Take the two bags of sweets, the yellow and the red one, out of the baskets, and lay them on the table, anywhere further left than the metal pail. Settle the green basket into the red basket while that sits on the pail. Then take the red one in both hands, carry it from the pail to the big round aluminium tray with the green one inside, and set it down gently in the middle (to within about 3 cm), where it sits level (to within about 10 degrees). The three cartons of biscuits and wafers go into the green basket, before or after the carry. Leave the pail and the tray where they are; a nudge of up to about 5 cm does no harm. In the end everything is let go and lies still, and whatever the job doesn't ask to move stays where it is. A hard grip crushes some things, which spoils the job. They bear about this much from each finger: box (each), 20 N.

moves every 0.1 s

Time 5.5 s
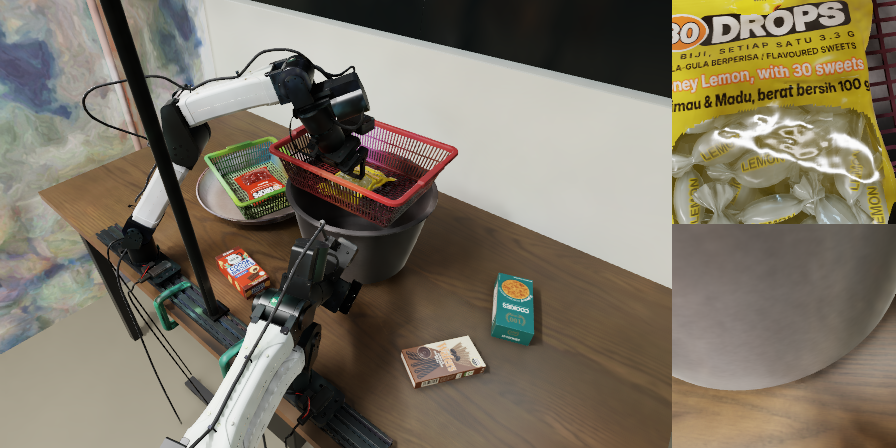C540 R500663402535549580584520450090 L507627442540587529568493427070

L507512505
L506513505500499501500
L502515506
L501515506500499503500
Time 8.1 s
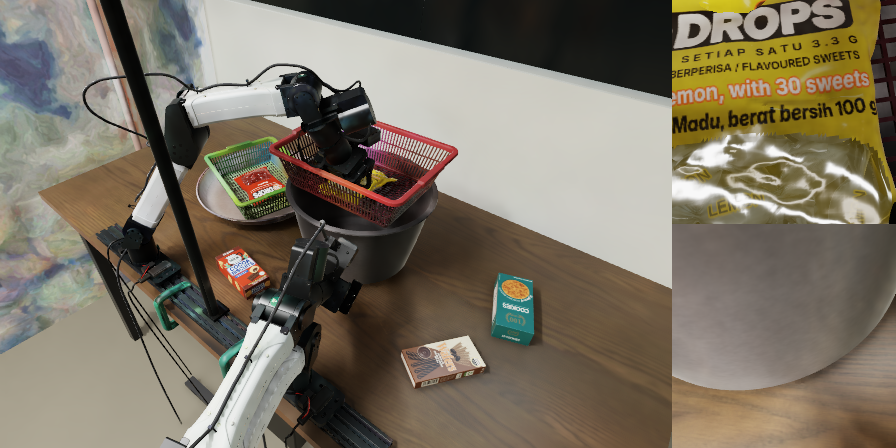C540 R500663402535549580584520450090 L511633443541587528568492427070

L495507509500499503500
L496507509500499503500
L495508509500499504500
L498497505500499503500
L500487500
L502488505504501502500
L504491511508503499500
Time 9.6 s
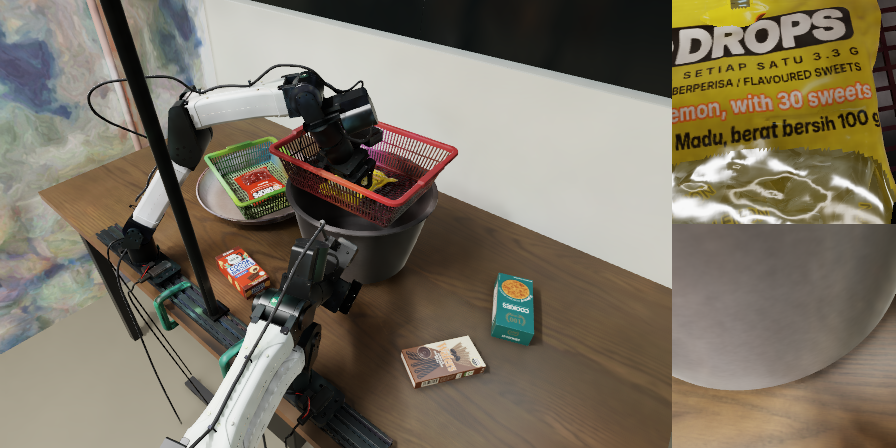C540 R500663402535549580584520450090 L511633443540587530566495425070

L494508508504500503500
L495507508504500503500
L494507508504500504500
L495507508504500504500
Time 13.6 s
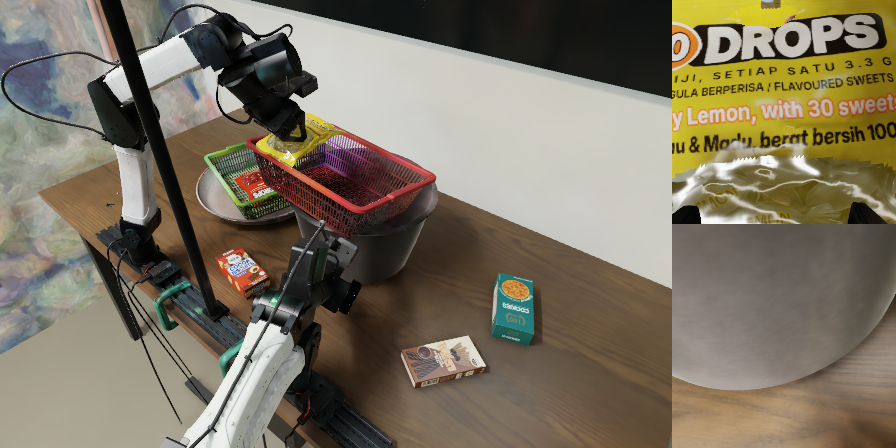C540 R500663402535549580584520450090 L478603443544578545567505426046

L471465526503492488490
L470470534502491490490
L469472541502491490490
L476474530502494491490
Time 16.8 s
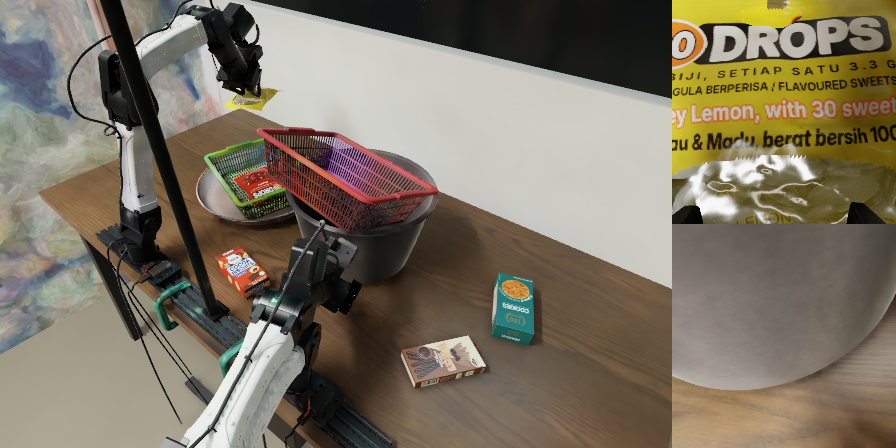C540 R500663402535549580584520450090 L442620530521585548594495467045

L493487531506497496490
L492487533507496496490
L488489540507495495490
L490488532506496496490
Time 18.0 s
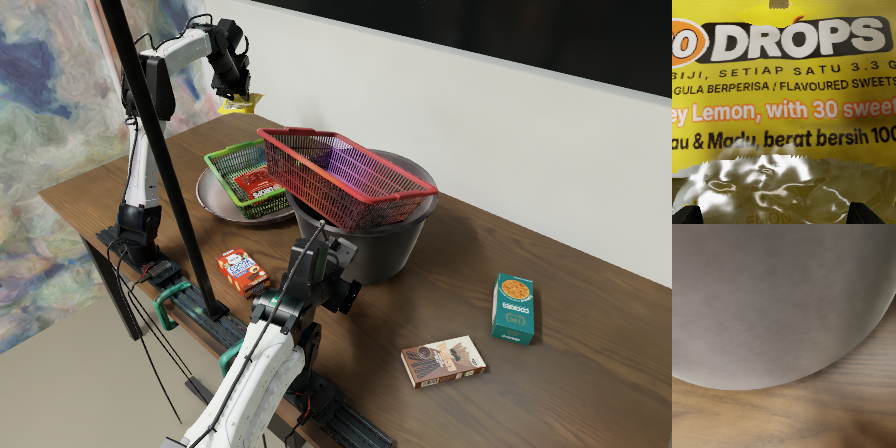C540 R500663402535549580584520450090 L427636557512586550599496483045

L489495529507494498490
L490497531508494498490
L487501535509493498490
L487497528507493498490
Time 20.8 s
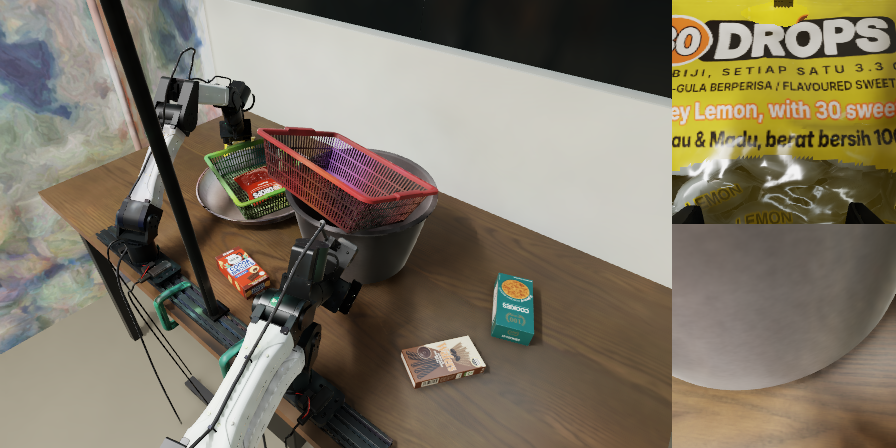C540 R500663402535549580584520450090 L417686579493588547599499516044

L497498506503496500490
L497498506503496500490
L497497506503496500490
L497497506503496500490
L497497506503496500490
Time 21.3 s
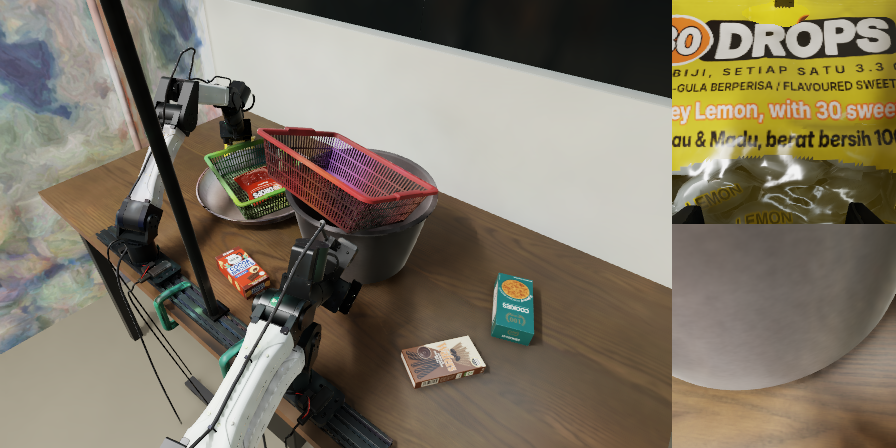C540 R500663402535549580584520450090 L416686579493588547599499517044

L497498505502497500490
L497498504502497501490
L498498503
L498498503
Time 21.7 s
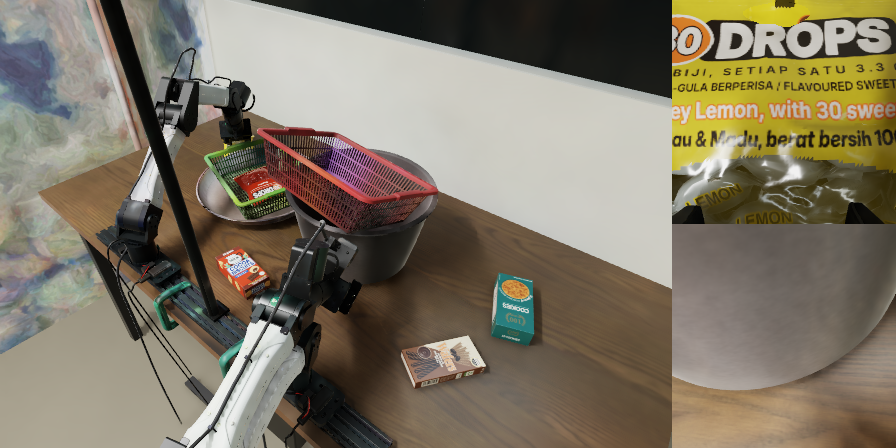C540 R500663402535549580584520450090 L416686580491587548598499520044

L499498502
L500498501
L501498501
L501498501
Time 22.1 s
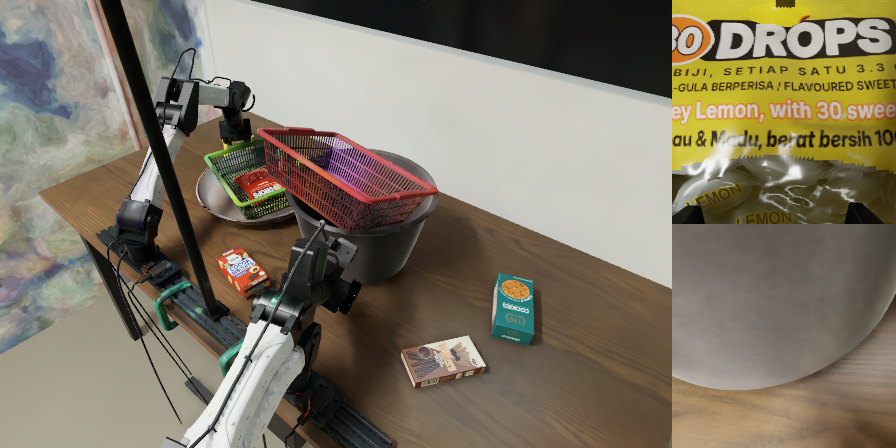C540 R500663402535549580584520450090 L415686580491587549598499520044

L501498501
L501498501
L501498501
L501498501
L501498501
L501498501
L501498501
L501498500
L501498500
hold
L501498500
L501498500
L501499500500501499527
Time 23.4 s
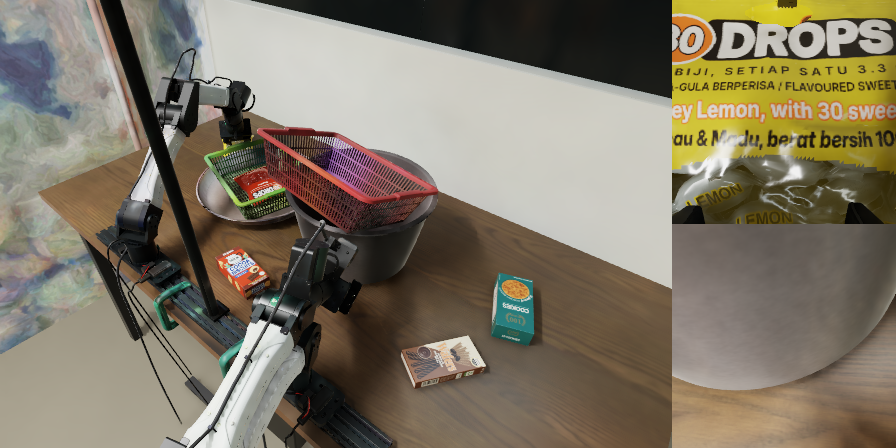C540 R500663402535549580584520450090 L415685581490587549598499521048

L501499500500501499527
L501500499499501499517
L501501498
L501501499
hold
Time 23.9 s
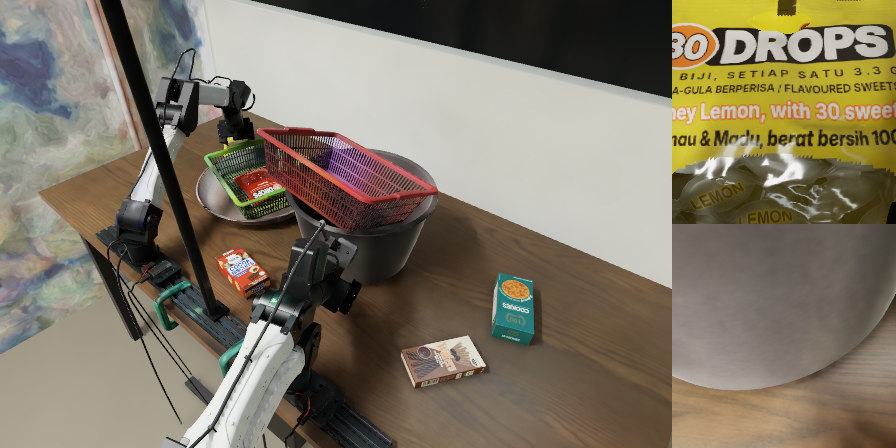C540 R500663402535549580584520450090 L415685581490587549598499521069

L501486499
L500471499
L505457492499497498500
L509446485500493497500
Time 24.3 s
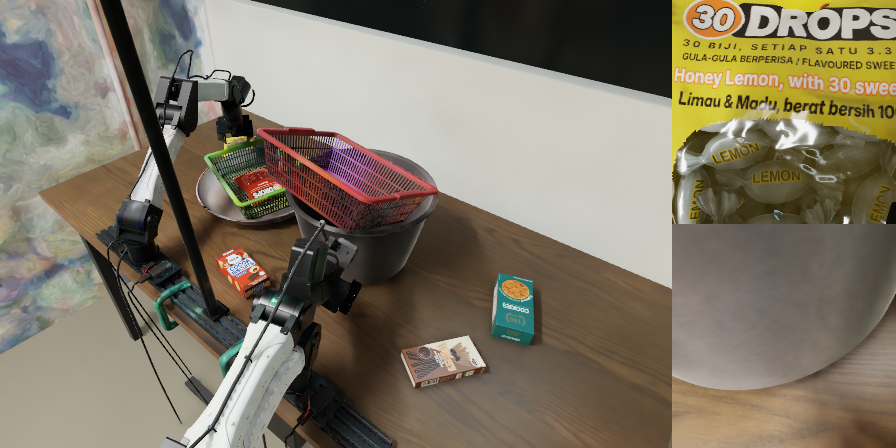C540 R500663402535549580584520450090 L415682577489590542598502521069

L515449477500491496500
L520448474504491494500
L525451471505491494500
L518463474504492496500
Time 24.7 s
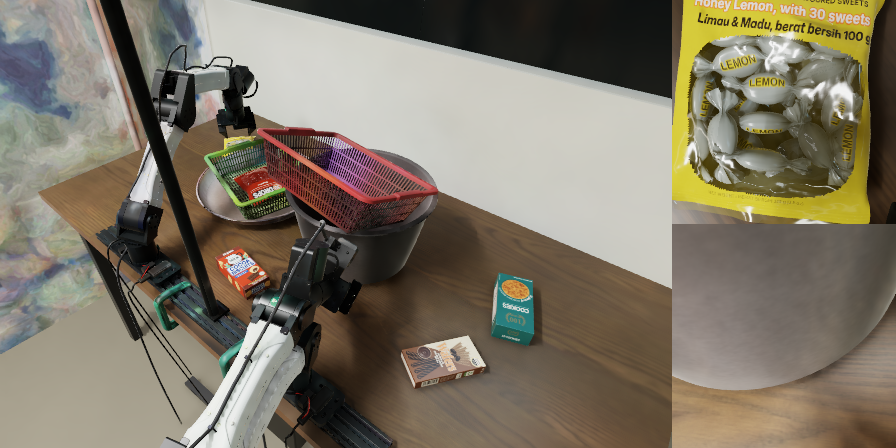C540 R500663402535549580584520450090 L420670568491592539596498527069

L515473471501491497500
L513479466499490498500
L514477460498490498500
L512475471501491498500
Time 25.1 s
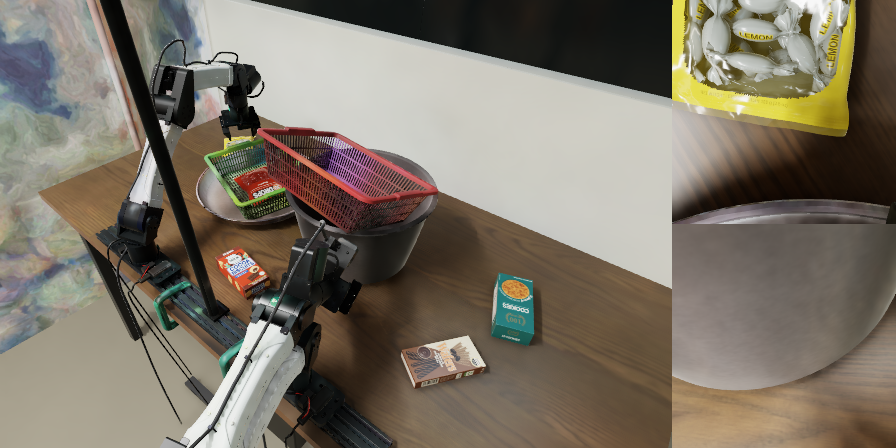C540 R500663402535549580584520450090 L425667557490594533595498533069

L512472471502491498500
L511475467501490499500
L514476460500490499500
L512478470502491499500
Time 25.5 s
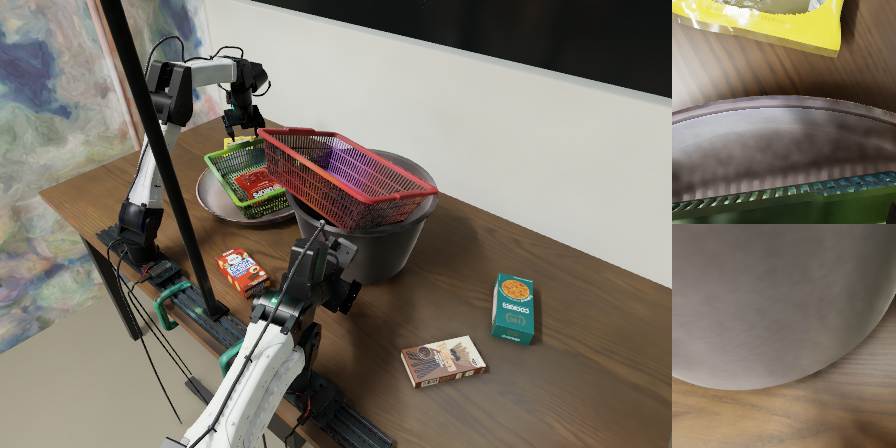C540 R500663402535549580584520450090 L430663547490595529592498538069

L511477470502491499500
L509478467500490500500
L511478460500489500500
L511480471502491499500
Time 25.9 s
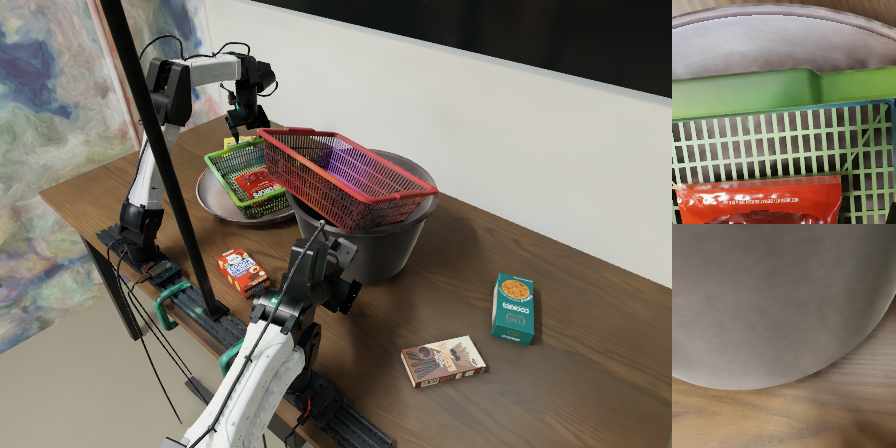C540 R500663402535549580584520450090 L435659537489596525590499544069

L510479470502491499500
L509480466501490500500
L511480462500490500500
L511481470502491499500
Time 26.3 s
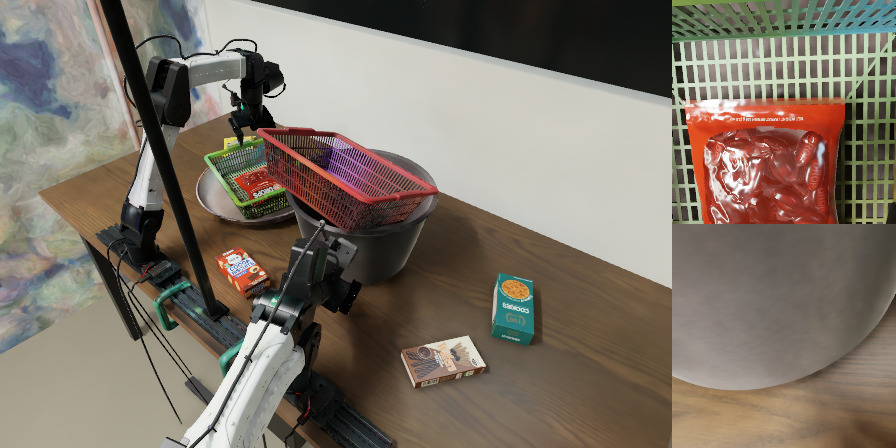C540 R500663402535549580584520450090 L439655526487597521587501549069

L508483475502491499500
L505484477502491499500
L505484478502492499500
L506484481503494498500
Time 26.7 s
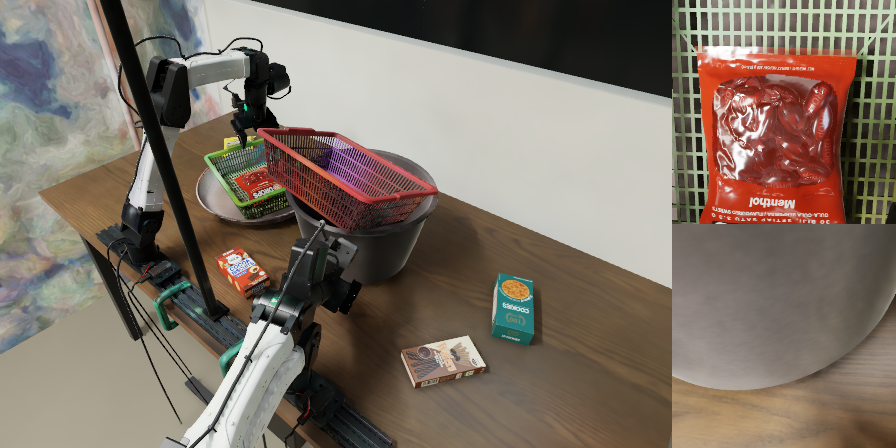C540 R500663402535549580584520450090 L442653520486597518584502554069

L504485484503494498500
L503486486502495499500
L502488486501496499500
L504488488502496499500
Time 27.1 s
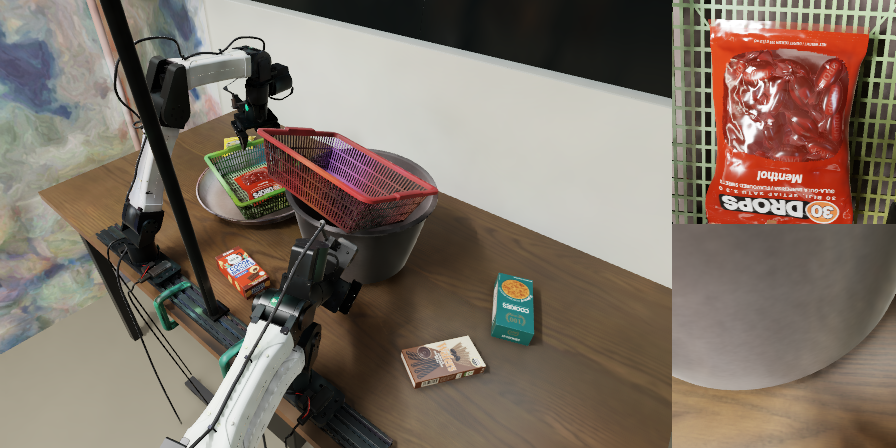C540 R500663402535549580584520450090 L443652516484597516582504557069

L505487489503496498500
L505486489503497498500
L504486492503497497500
L503486494503498497500
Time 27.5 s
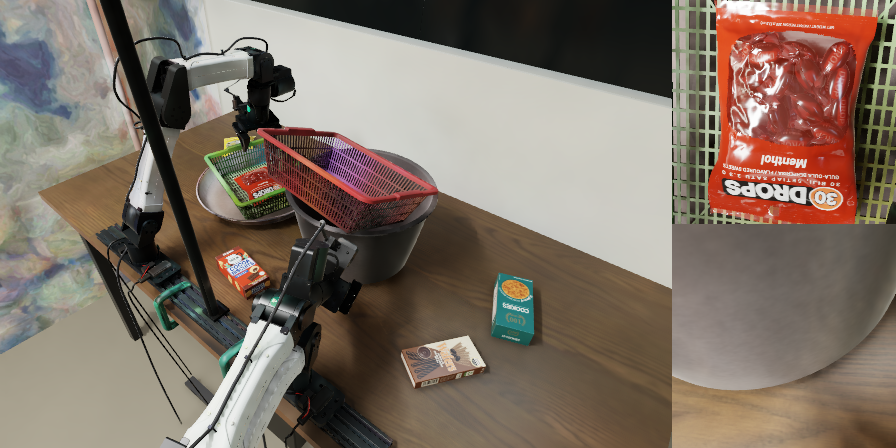C540 R500663402535549580584520450090 L444652514484597515581504558069

L502486496504498497500
L502486496504498497500
L501486496504499498500
L501486496504499498500
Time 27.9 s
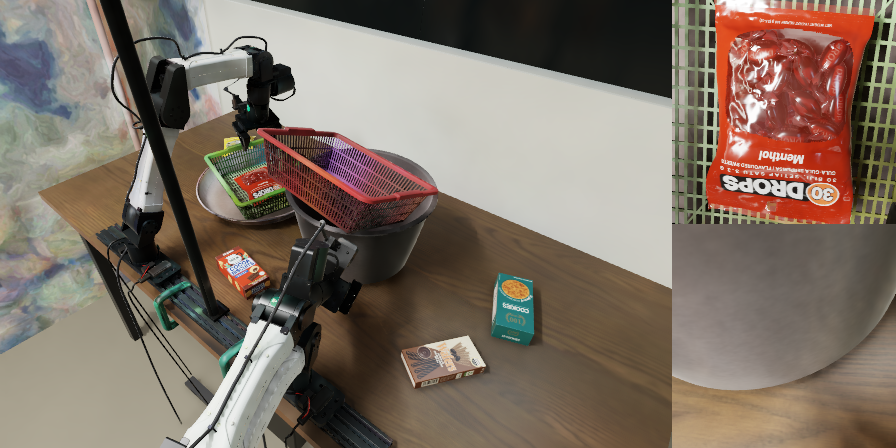C540 R500663402535549580584520450090 L444650513485598516581503559069

L501489497503499498500
L499494499
hold
L499502500
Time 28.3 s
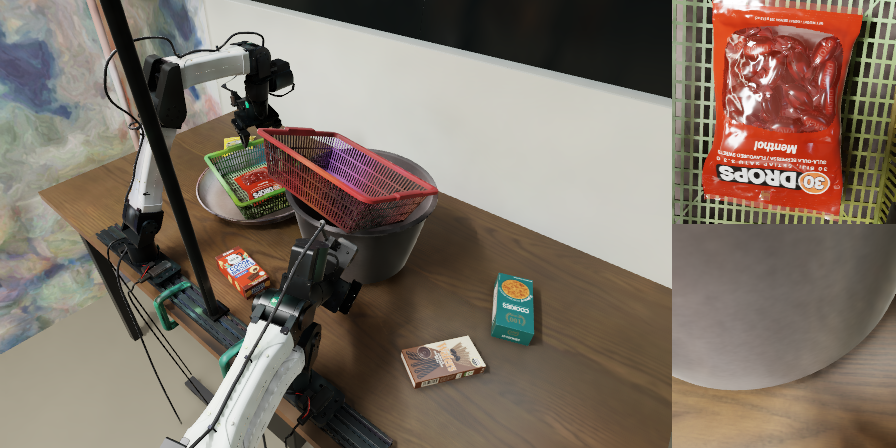C540 R500663402535549580584520450090 L445648513487597518580500560069

L499502500
L499502500
L499502500
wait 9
R509493491499500502500
R518486483499501504500
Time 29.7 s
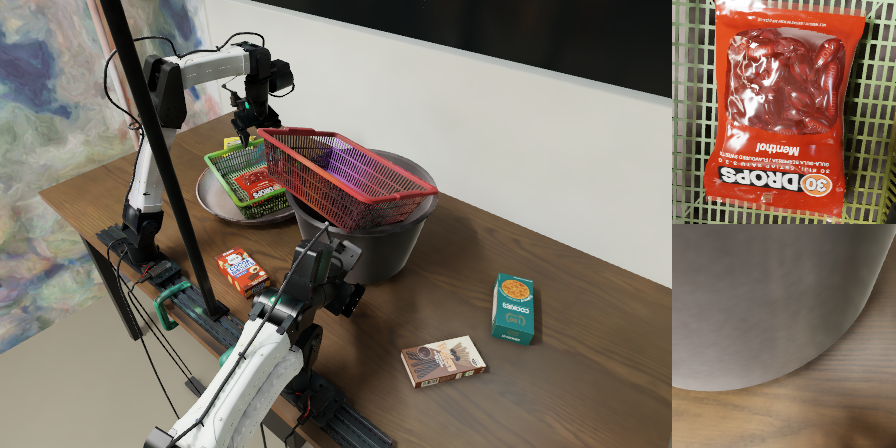C540 R505664399541552575579521443090 L444648513486597518580500560069

R524472477499497506490
R520458480501487507490
R521448489504481505494
R528438497507478499500
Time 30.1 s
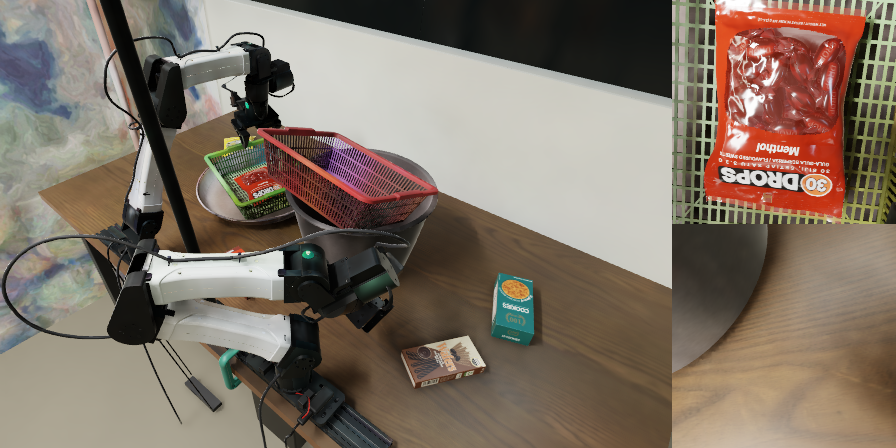C540 R516658386534567567567533433080 L444648513486597518580500560069

R536433502505482495491
R542434500502488495492
R542436503498494499500
R542439504496498502500
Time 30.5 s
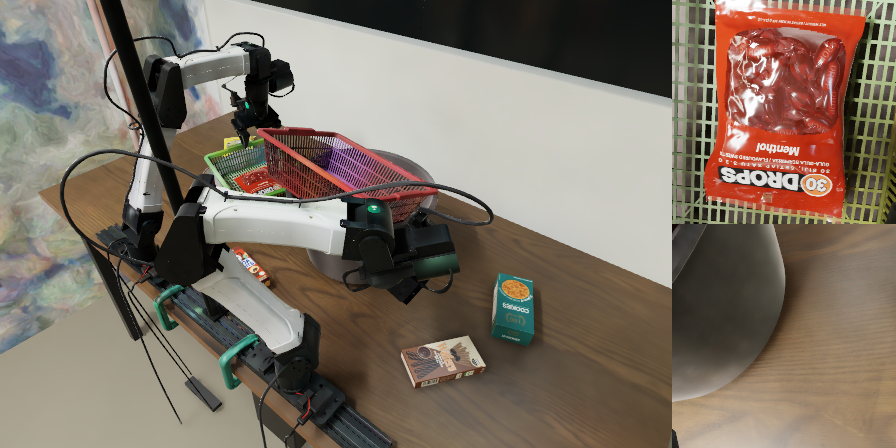C540 R529638385524568570572535441072 L444648513486597518580500560069

R539441509494502505493
R535443513492504507493
R527445524490506508500
R520449531488508509500
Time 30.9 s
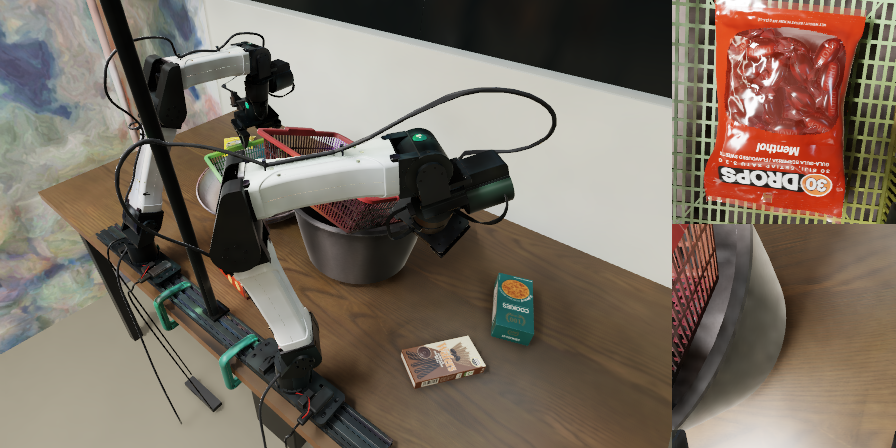C540 R539619392518575563571535438066 L444648513486597518580500560069

R507463535488510508500
R500475534489511506500
R494484530490511506500
R498490519492510504500
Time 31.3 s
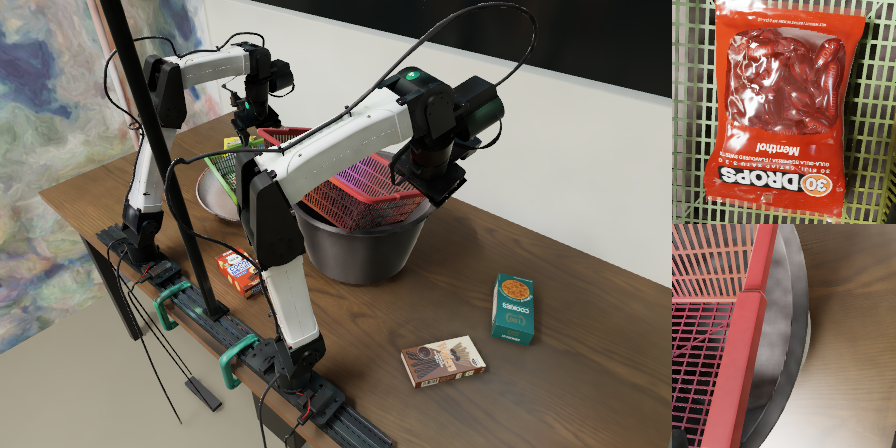C540 R538610404515583554567532433066 L444648513486597518580500560069

R498493516494510503500
R497494515494508502500
R495493516495506502500
R497494514496506501500
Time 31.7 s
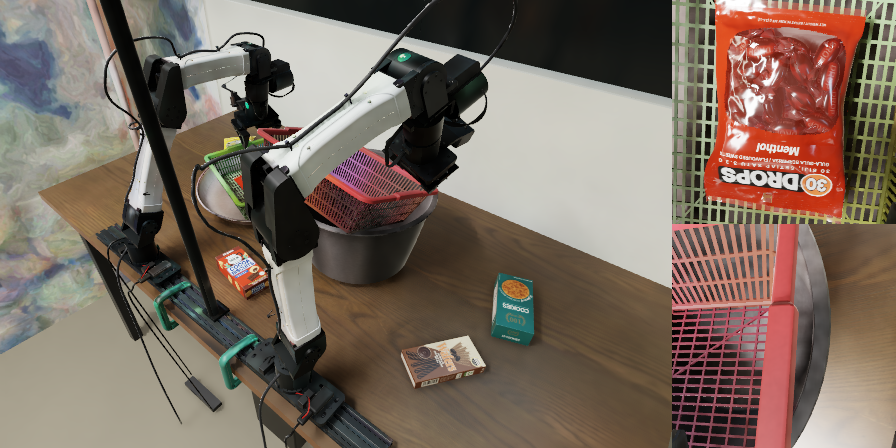C540 R536608410516586549563529428066 L444648513486597518580500560069

R498495512497505501500
R498495510497504501500
R499495509497504501500
R499495509498503500500
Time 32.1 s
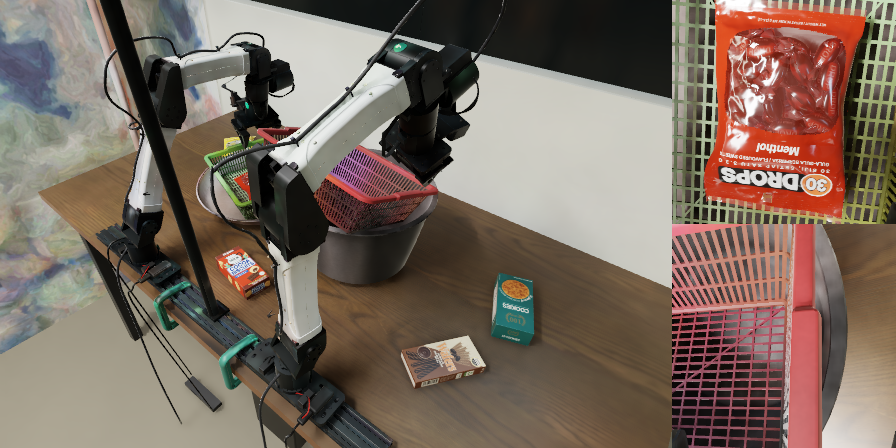C540 R535607413515588546561528426066 L444648513486597518580500560069

R499496509498503500500
R498496508498502500500
R499497506
R500497504
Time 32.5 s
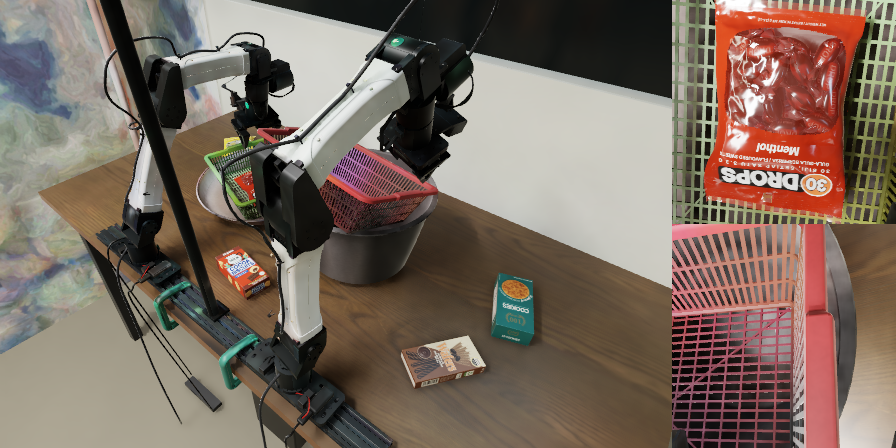C540 R534607415515588544560527424066 L444648513486597518580500560069

R501497502
R501497502
R501498502
R500498502
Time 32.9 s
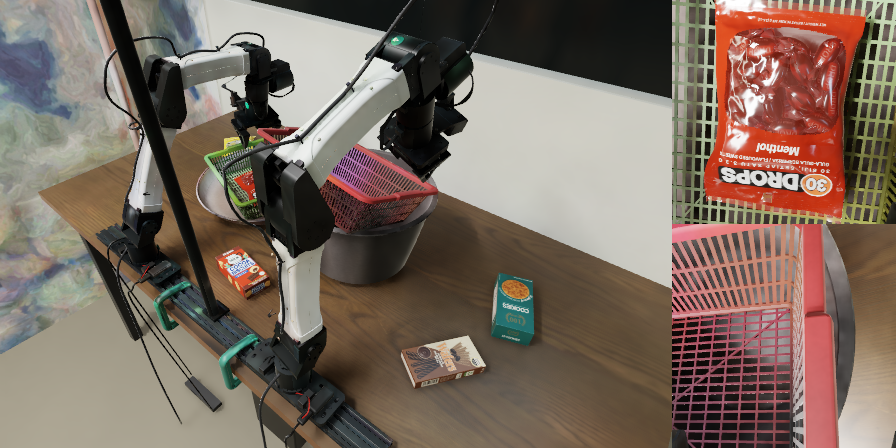C540 R534606415516588544559527424066 L444648513486597518580500560069

R500499502
hold
hold
hold
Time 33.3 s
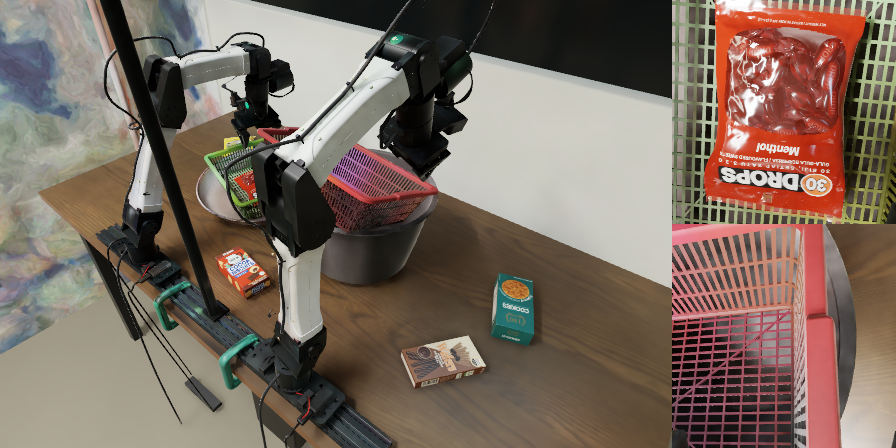C540 R534606415516589544559527424066 L444648513486597518580500560069

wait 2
R499510501
R499521501
R496532500498501501500
R494532497
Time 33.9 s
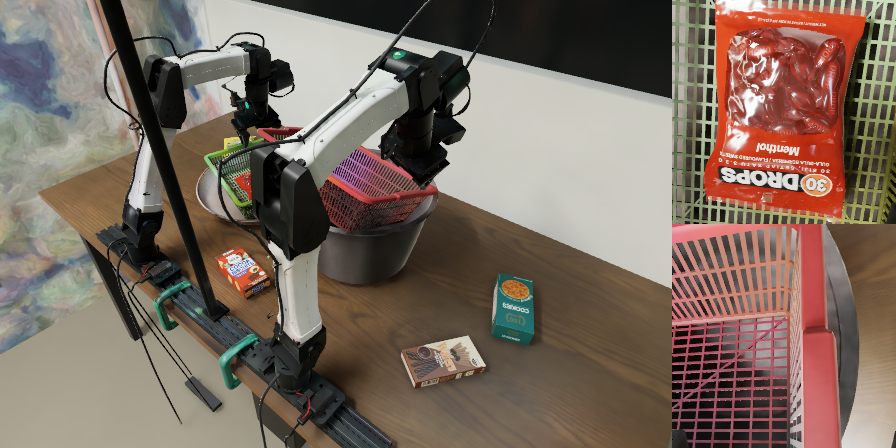C540 R535613417516589543559526424066 L444648513486597518580500560069

R494524496
R495519495
R495516497
R495515498
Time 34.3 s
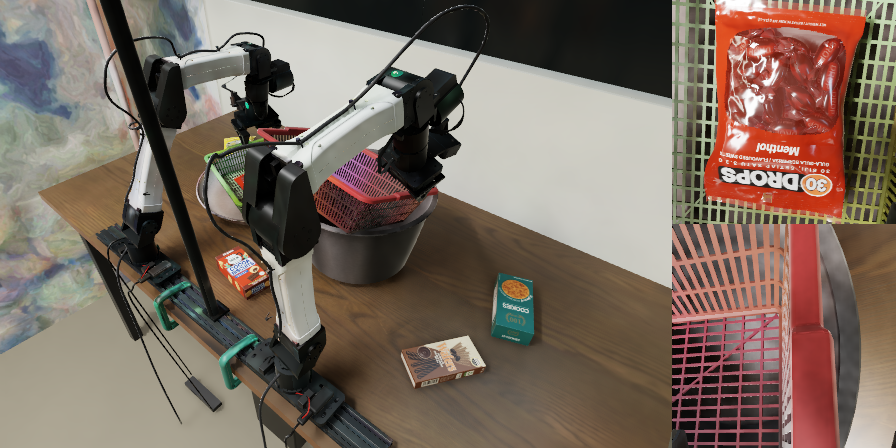C540 R535620417516589542558526423066 L444648513486597518580500560069

R496513498
R497511497
R497510497
R496509498
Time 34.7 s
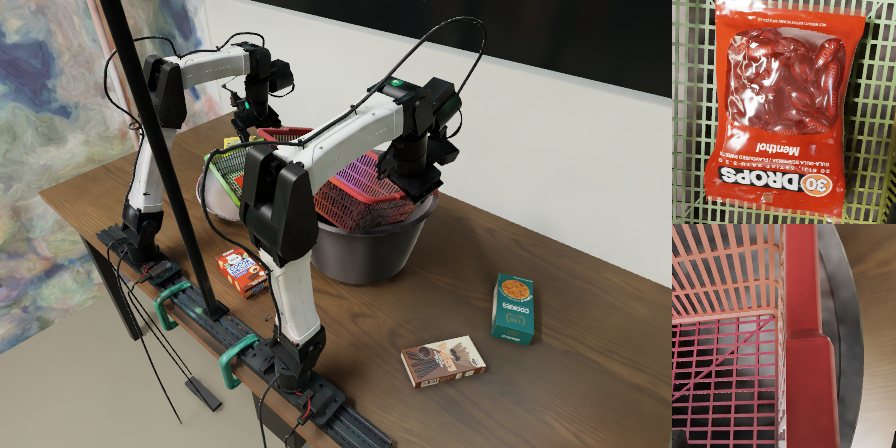C540 R535623418516589542558526423066 L444648513486597518580500560069

R496510498
R496509498
R497506497
R497503496
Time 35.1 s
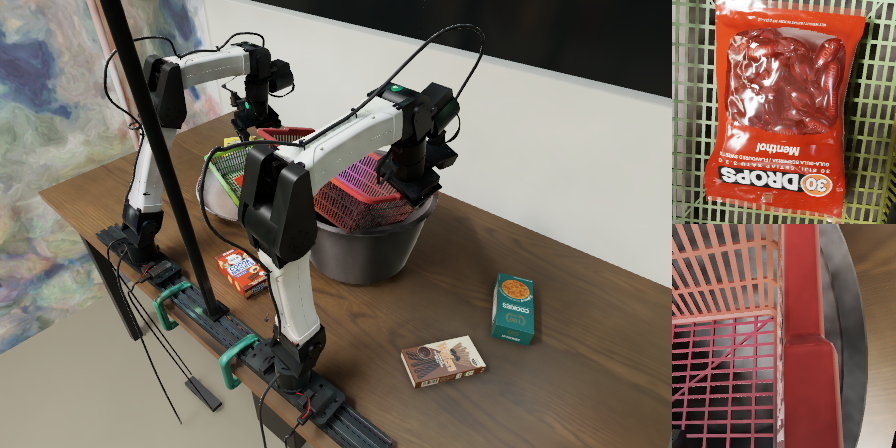C540 R535625418516589542558526423066 L444648513486597518580500560069

R497502496
R497502496
R497502496
R497501497
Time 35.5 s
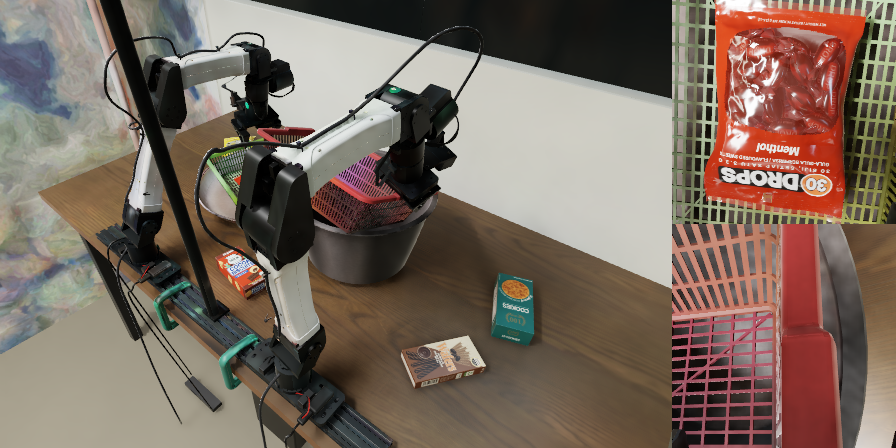C540 R534626418516589542558526423066 L444648513486597518580500560069

R499500498
hold
hold
hold
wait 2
